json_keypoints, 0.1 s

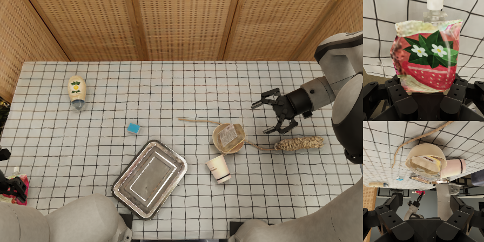R 378 -235 153, -33 83 -45, -92 -38 -2, 85. L 72 554 64, -46 -14 -88, 28 -96 0, 67. Camera 62 5 866, 38 2 -93, 7 -100 1
{"right": {"points": [417.6, -334.8, 207.0, 426.3, -215.2, 154.3, 329.3, -255.0, 152.3]}, "left": {"points": [127.9, 571.2, 168.6, 84.7, 512.8, 63.7, 60.3, 596.2, 63.3]}}

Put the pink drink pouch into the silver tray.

{"right": {"points": [417.8, -334.8, 207.0, 426.6, -215.2, 154.2, 329.4, -255.1, 152.2]}, "left": {"points": [166.3, 529.4, 197.4, 113.5, 494.1, 92.9, 104.2, 540.5, 92.6]}}
